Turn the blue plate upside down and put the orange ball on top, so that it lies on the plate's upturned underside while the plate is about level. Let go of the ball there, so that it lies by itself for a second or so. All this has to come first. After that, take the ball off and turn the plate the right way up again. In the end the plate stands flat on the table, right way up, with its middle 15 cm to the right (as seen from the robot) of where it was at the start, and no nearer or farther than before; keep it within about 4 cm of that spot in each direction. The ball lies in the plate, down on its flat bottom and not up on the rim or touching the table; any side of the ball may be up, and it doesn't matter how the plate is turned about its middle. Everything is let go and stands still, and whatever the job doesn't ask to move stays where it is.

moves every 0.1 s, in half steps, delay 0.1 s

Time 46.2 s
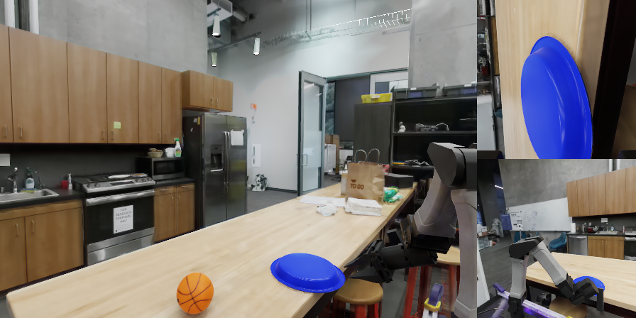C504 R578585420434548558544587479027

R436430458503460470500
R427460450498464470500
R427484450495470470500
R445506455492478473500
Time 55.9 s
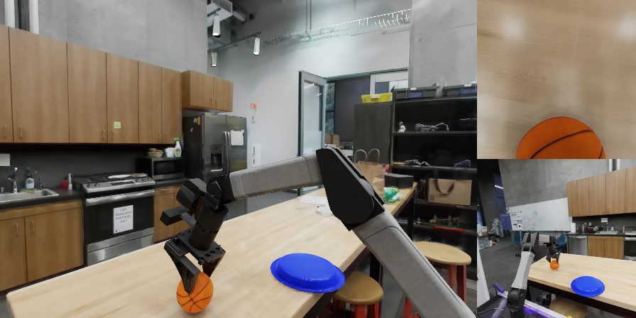C504 R478587394460589523549500587066

R498500501501500502487
R498486501501504502490
R501470502501506502490
R503440503501514502490
R504408505501520502490
R526384517500526503490
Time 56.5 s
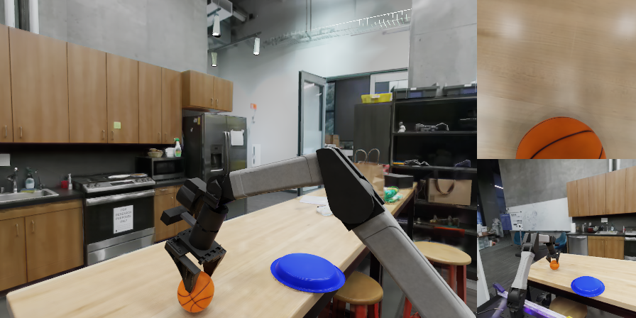C504 R478583395462589525553499585065

R550382530498530501490
R586426534495532494490
R606450542493532492490
R610456547496530495490
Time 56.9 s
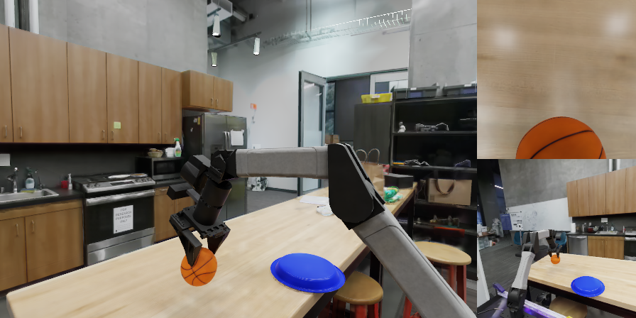C504 R483573400464589529562499578065

R606458545500528500490
R595456542501526504490
R587458541502524506490
R578458549505524509490
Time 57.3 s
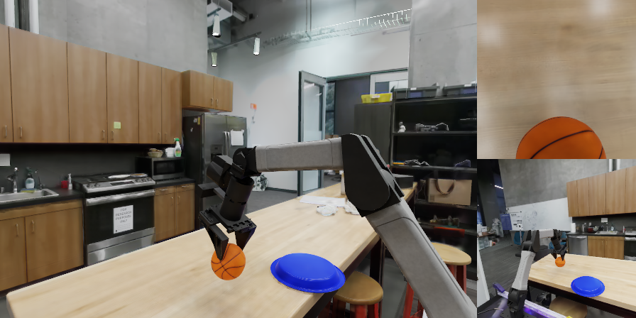C504 R500573406473591530572498569065

R576458553506524510490
R576460553506522510490
R575460552509522511490
R575460552509522511490
